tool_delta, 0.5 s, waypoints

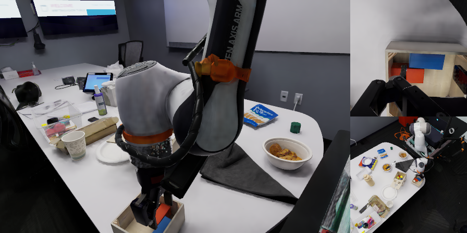R -65 401 326, 2 100 -1, -49 0 -87, 67. Camera 483, -3 42 91, 100 8 0

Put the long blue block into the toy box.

R501501549499498504501
